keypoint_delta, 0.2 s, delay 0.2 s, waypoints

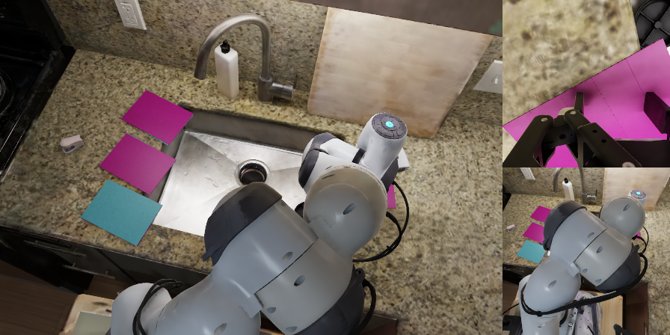R 275 1013 443, 2 100 1, -83 1 55, 60. Camera 1023, 0 89 46, 100 0 0

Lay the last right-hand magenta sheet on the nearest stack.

R478507511492501501498499494
